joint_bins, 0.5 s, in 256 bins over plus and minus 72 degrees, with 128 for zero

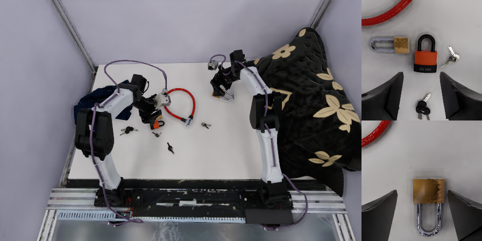R joints 9 146 131 -49 -35 -47, 552 -136 60, 26 62 -74, 91 -41 -2, 78. L joints -12 107 78 -47 24 61, 368 186 78, 13 -45 -88, -97 -24 -2, 55. Camera -163 2 965, 50 5 -87, 2 -100 -4

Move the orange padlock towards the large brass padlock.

128 128 127 127 128 127 227 128 128 127 128 128 128 161
